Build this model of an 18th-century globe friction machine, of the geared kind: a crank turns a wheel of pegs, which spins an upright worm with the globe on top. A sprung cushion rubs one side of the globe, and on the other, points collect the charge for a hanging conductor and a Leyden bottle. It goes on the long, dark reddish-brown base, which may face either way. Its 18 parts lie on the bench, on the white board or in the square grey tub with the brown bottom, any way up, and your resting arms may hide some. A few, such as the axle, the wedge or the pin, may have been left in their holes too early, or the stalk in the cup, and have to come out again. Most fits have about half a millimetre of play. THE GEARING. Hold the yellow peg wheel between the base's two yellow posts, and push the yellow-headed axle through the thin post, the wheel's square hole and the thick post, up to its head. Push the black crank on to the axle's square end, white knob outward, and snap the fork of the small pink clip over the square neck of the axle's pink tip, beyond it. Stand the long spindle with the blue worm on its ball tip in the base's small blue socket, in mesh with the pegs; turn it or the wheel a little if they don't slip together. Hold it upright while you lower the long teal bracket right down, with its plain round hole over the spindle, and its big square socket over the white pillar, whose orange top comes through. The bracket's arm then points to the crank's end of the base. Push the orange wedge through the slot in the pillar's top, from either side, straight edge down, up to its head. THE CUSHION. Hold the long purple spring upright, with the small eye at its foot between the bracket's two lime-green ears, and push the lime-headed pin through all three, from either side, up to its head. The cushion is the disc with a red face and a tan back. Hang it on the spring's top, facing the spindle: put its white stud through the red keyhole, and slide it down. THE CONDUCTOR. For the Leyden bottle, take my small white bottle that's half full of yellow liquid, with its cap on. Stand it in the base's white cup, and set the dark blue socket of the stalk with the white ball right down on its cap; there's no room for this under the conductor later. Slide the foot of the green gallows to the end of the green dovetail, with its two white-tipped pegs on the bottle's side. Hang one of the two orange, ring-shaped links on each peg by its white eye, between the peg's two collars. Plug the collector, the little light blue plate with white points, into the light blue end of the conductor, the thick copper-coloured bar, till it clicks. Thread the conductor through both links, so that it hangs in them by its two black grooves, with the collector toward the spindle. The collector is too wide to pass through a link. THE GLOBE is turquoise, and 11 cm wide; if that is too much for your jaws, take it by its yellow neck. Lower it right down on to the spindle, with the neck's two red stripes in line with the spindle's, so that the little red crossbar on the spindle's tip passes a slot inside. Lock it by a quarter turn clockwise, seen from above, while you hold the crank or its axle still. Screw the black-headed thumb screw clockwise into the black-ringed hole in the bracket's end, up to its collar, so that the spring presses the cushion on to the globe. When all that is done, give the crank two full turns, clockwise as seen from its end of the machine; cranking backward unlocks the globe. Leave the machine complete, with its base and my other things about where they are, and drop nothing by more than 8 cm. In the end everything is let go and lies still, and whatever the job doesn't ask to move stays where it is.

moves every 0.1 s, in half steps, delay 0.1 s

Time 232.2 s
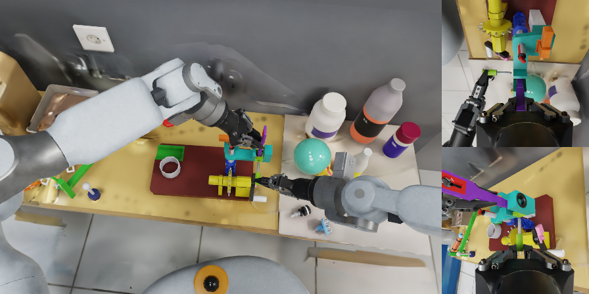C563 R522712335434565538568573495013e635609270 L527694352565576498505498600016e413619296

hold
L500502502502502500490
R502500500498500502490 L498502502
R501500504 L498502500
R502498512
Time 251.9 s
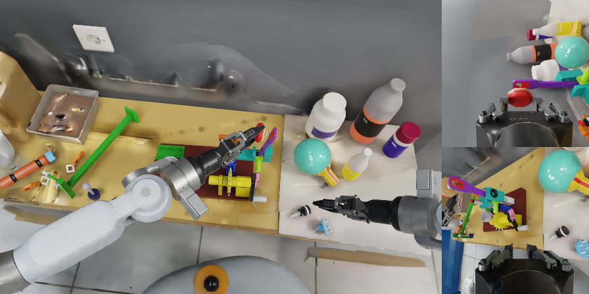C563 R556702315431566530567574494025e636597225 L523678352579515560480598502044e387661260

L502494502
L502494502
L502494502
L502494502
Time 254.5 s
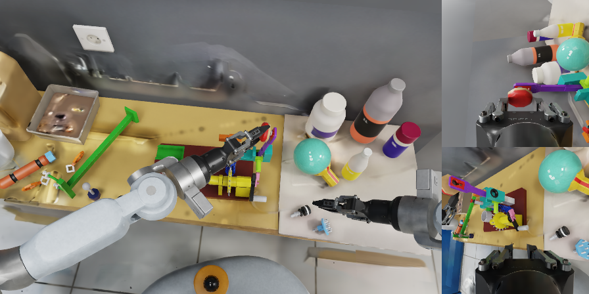C563 R556702315431566530567574494025e636596226 L525678353579515560480598502044e389662262

hold
L502500500
hold
L506500499
L510500499
L514502498
L512504500
L512504500
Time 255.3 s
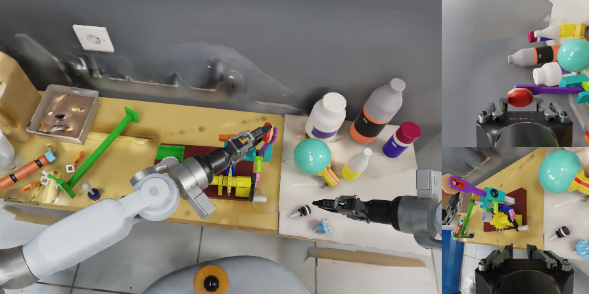C563 R556702315431566530567574494025e636596226 L527678353579515560480598503044e390663262

L514504500
L512502500
L506502499
hold
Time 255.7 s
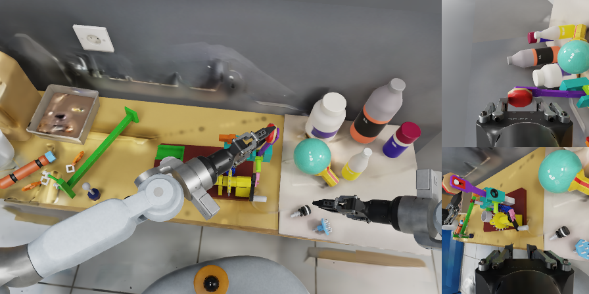C563 R556702315431566530567574494025e636596226 L529679352579515560480598502044e391664263

hold
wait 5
L500504502
L500506502
L498508500
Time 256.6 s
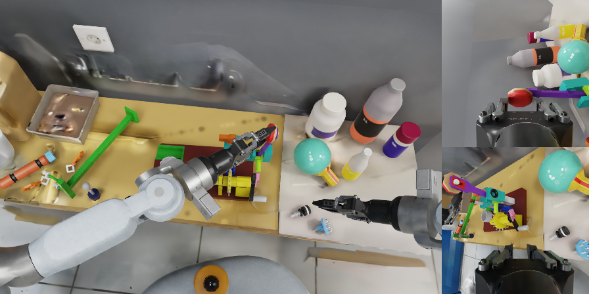C563 R556702315431566530567574494025e636596226 L529679353579515560480598502044e391664263

L498508500
L498508500500500502490
L496510499
L496512499
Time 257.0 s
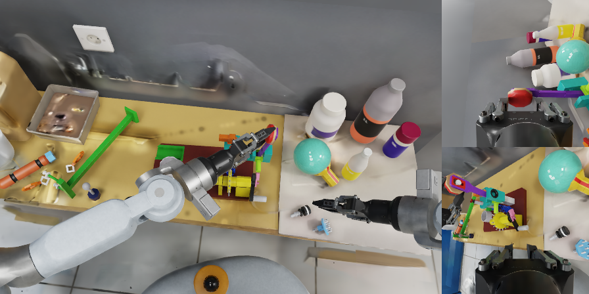C563 R556702315431566530567574494025e636596226 L529680353579515560480598503044e391664263

L496516499
L494520501
L494524501
L494524499
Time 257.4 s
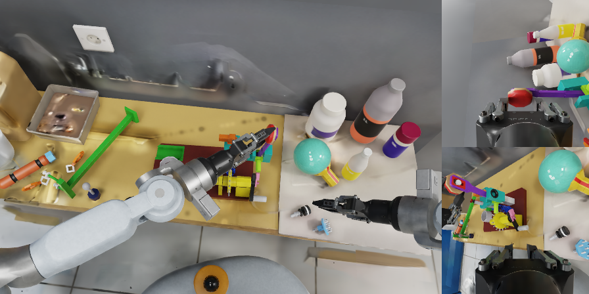C563 R556702315431566530567574494025e636596226 L529680353579513560480598504044e391664263

L494524499
L494522499
L494522499
L494522499
L494522499
L494522499
L494522499
L494522499
L494522499
L494522499
L494522499
L494522499
L494516497500500502490
L494508497500500500490
L498510498
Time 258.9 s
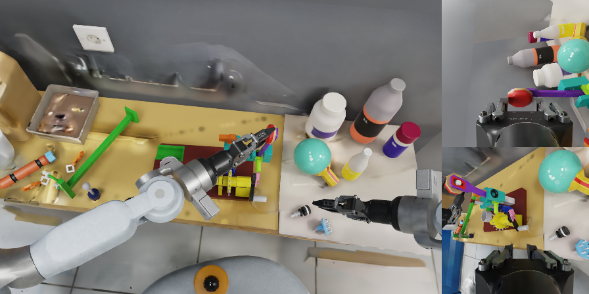C563 R556702315431566530567574494025e636596226 L529680353579512560481598505044e391665263

L502512498
L502512500
L504512501
L501512504
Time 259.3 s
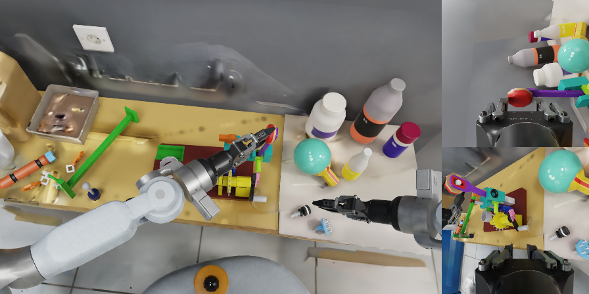C563 R556702315431566530567574494025e636596226 L529680353579512560481598505044e391665263

L499512506
L497510504
L494510501
L492510499
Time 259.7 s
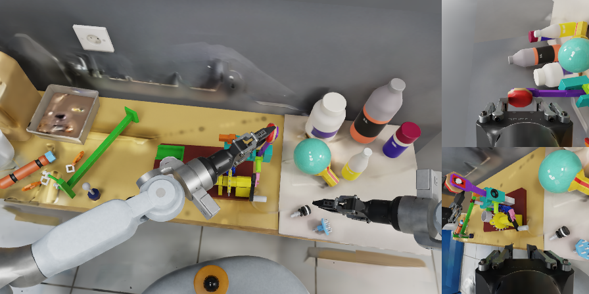C563 R556702315431566530567574494025e636596226 L529680354579512560481598505044e392665263

L490510497
L494510497
L498510498
L500512498
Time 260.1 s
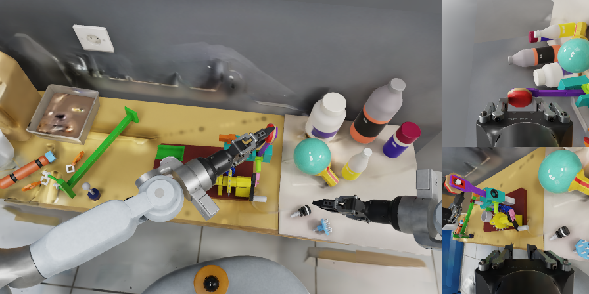C563 R556702315431566530567574494025e636596226 L529680353579512560481598505044e391665263

L500512498
L498510498
L498510500
L498510500
L498510500
L498510500
L498510500
L498510500
L498510500
L498510500
L498510500
L498510500
L498514500499500504490
L498518502501502508490
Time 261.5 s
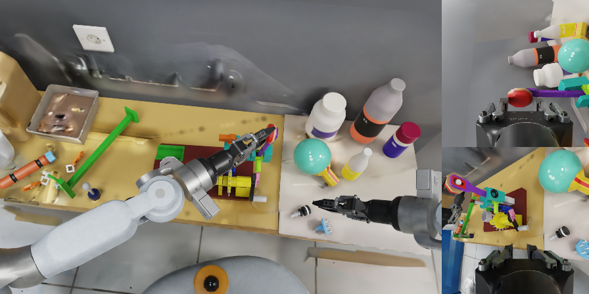C563 R556702315431566530567574494025e636596226 L529680353579512560481598505044e391665263

L496522501499502506490
L494526503
L494526503
L494524503
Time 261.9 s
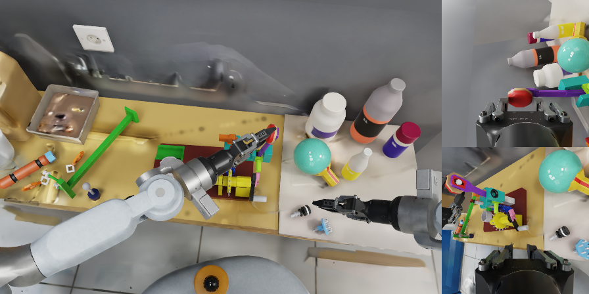C563 R556702315431566530567574494025e636596226 L530680353580512559480598507044e391664263

L494524501
L494524501
L494524501
L494524501
L494524501
L494524501
L494524501
L494524501
L494524501
L494524501
L494524501
L496518501
L498510502497498504490
L498504500500498502490
L500498500
L502492500
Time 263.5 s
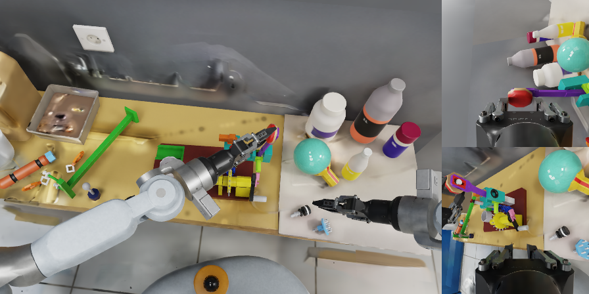C563 R556702315431566530567574494025e636596226 L530680353580513559479598507044e392664264

L502484500500502498490
L502486500
L502486500
L502486500
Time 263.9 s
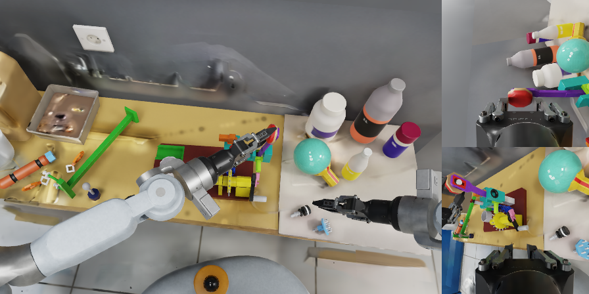C563 R556702315431566530567574494025e636596226 L530680353580514559479598506044e392664264

L502486500
L502486500
L502488500
L502488500
L502490500
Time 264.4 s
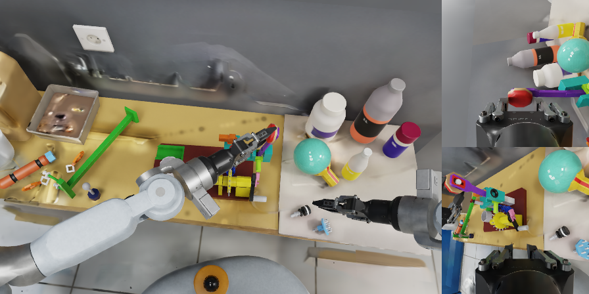C563 R556702315431566530567574494025e636596226 L530680353580513559479598506044e391664264

L502492500
L502494498
L502494498
L502494498
L502494498
L502496498
L502496498
L502496498
L502496498
L502496498
L502496498
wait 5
L502492500502500502490
L504488501501500506490
L502492500
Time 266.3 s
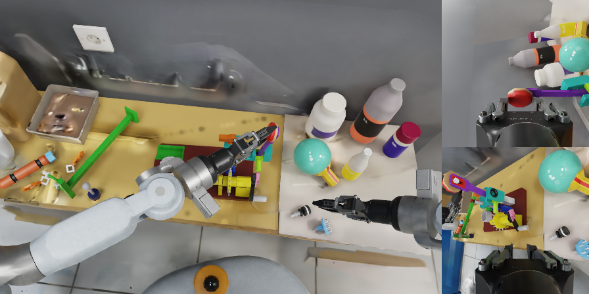C563 R556702315431566530567574494025e636596226 L530678353580514559478597508044e391663264

hold
hold
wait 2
L498502502500498502490
L498506502
